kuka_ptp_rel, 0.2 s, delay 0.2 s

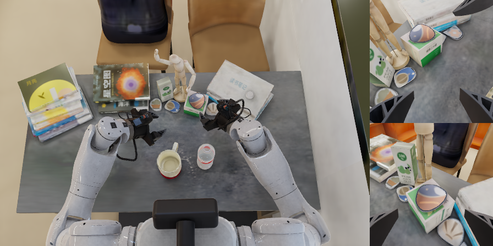R joints 94 58 -111 -108 25 43 11, 482 -92 146, 66 48 -57, 58 -81 -1, 80. L joints 85 -59 -77 -107 7 40 -59, 429 102 140, 38 -61 -70, -87 -48 -5, 66. Camera 13 -9 1305, 34 1 -94, -1 -100 -2

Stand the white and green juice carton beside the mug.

R: PTP_REL {A1 0.02, A2 -0.13, A3 -0.02, A4 0.00, A5 0.02, A6 -0.02, A7 0.01}
R: GRIP(80.8)
L: PTP_REL {A1 -2.29, A2 -0.81, A3 -0.02, A4 3.15, A5 0.73, A6 -0.94, A7 -1.66}
L: GRIP(66.2)
